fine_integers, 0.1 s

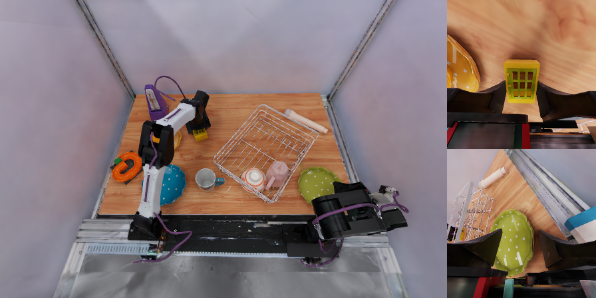R 168 -470 51, 92 -14 -38, -35 -74 -58, 90. L 489 167 24, 39 17 -90, 39 -92 0, 64. Camera -113 11 855, 51 3 -86, 2 -100 -2
16775,-46971,5131,-21887,9581,-15529,8968,48939,16718,2426,-29225,-5911,-6536,6368

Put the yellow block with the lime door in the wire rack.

16053,-48013,7674,-22787,9119,-15410,9023,47863,16016,6777,-29441,-5323,-6586,2214
